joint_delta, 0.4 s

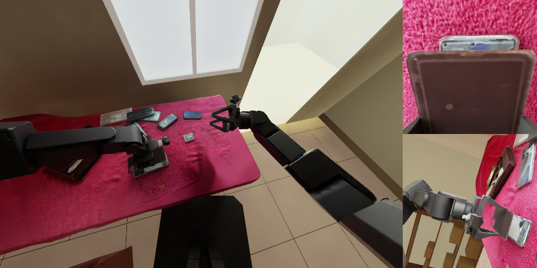R joints -24 26 38 -82 -114 19 58, 517 -29 191, 1 100 0, 33 0 -94, 99. L joints 52 -56 -93 110 52 -6 -64, 411 238 63, 4 -2 -100, -93 -36 -3, 72. Torso joints 61. Base. Camera 220 24 563, 53 -1 -85, 0 -100 1

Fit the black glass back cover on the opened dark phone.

R507493485499508495511501 L479506512488500501493490 B500500500
